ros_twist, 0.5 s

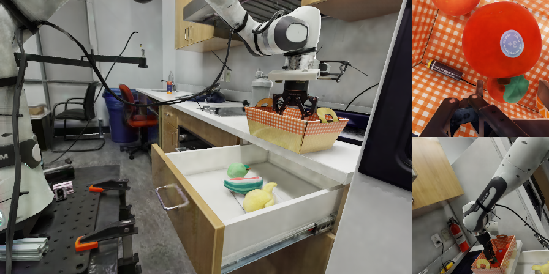R 753 51 255, 3 -1 -100, -49 87 -2, 67. Camera 220 -471 388, 37 89 -27, 93 -37 5

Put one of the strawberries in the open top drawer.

twist: {linear: {x: 0.002, y: -0.001, z: -0.037}, angular: {x: 0.00, y: 0.00, z: 0.00}}
gripper: {position: 0.063}
